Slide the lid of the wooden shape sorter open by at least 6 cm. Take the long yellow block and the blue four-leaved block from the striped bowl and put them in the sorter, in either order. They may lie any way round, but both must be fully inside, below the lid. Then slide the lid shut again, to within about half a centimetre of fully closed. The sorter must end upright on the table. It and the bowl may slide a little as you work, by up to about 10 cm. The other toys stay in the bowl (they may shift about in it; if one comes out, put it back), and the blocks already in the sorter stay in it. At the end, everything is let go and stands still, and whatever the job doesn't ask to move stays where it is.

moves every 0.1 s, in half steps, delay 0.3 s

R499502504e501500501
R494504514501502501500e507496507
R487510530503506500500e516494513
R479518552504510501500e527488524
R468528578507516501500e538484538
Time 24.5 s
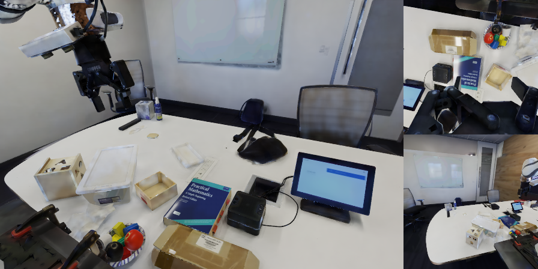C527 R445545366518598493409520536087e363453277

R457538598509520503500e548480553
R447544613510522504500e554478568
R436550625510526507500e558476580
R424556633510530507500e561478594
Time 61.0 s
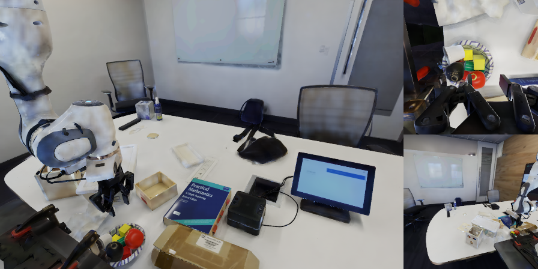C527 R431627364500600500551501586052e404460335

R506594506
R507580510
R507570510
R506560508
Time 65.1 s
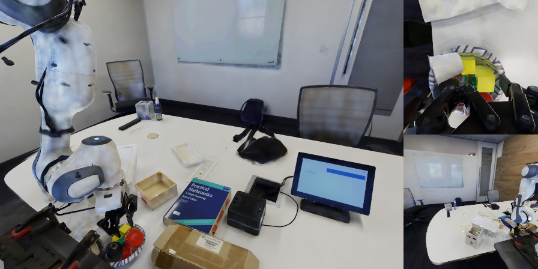C527 R430651364499600501549500587052e420483353

hold
R500500500499500499460
R500500500499500499460
R500500500499500499460
R501500499499500499461
R501500499500500500470
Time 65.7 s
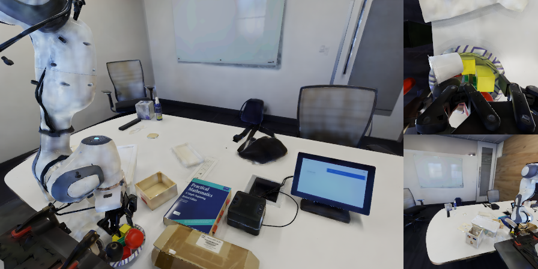C527 R430651364499600501549500587044e420483353

R501502499500500500471
R501502499500500500471
hold
hold
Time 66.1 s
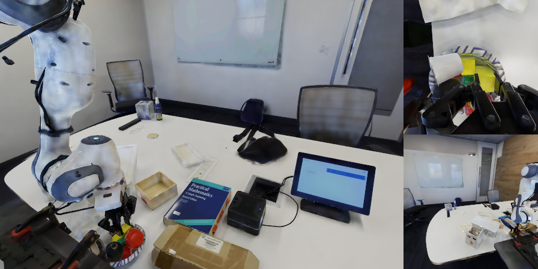C527 R430651364500600500549500587029e419482353

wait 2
R501480499
R501458499
R500412500
R496372501
R486342506
R475324511
R462320516
R463366512
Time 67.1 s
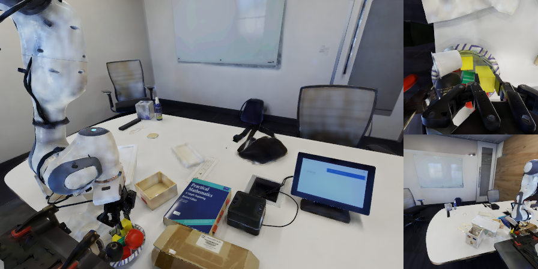C527 R430642365500600501549499587029e414474347

R458370514
R463396509
R470410507
R480438503
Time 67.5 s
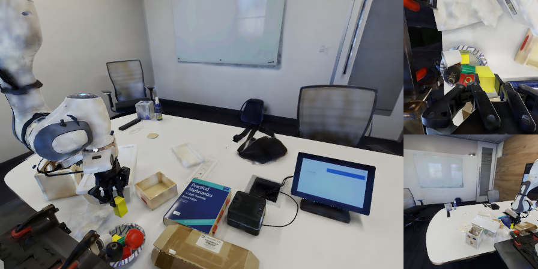C527 R428621369500600501548499588029e398456331

R490462499
R494482494
R497494494
R499498496
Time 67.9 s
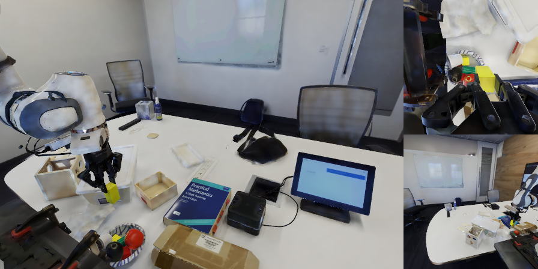C527 R424609370500600501549499587029e388450318

hold
hold
R501496501
R503496503
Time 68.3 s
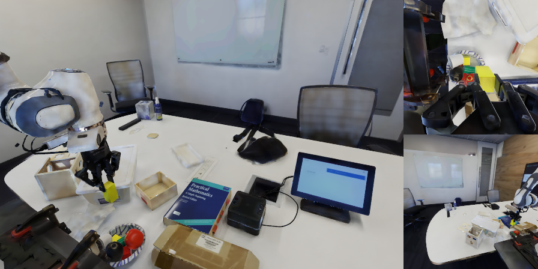C527 R423608370500600501549499587029e387449315

R504496504
R504498504
R503500503
hold
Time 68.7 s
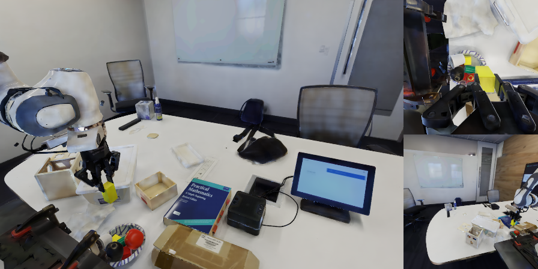C527 R423608369500600500549500587029e387449315

hold
hold
R496502513500496500490e503502508
R485500550503488497490e503504525
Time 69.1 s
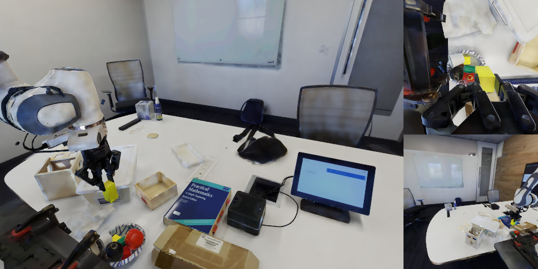C527 R423607370500600501549500587029e386449315

R461500602507474496490e502510549
R426502660511458494490e499518578
R377508707514444494490e491528609
R325518737517436494490e475538633
R361526678513454499490e480534615
R334534671514452500490e464542619
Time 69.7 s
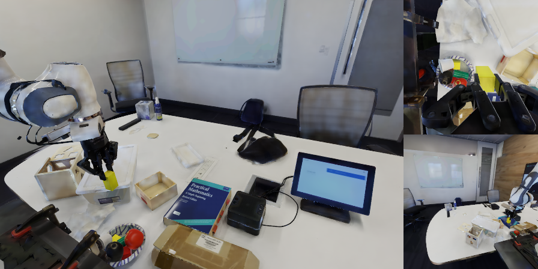C527 R417604384502600504536495593029e385450318

R307536661517450500490e448548618
R265534661521442501490e429554615
R314532617516456501490e440544589
R312534593513460504490e435546580
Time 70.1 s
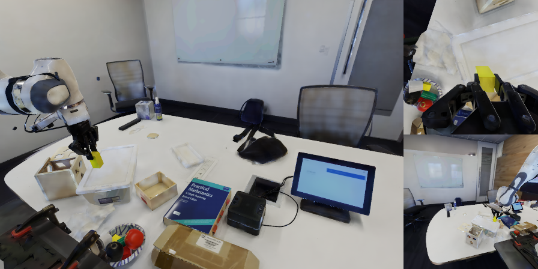C527 R391604411501599512508488599029e380453330

R339534572513468504490e442542567
R370528557513474504490e452536554
R414526539510484504490e468528541
R459522524507492504490
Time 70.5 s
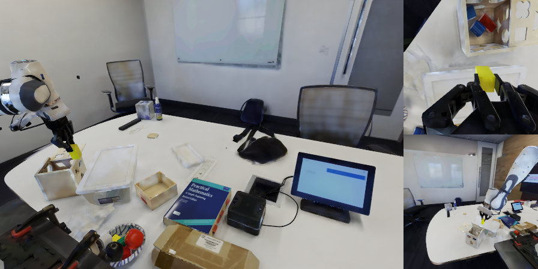C527 R360605428498598518483482597029e371458341

R489518517504498504490
R497516514
R497514511
R496514510
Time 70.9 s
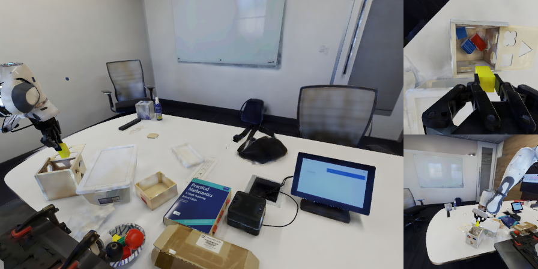C527 R347607432495598520475479594029e366460344

R494514509
R496512507
R497506506
R499502501
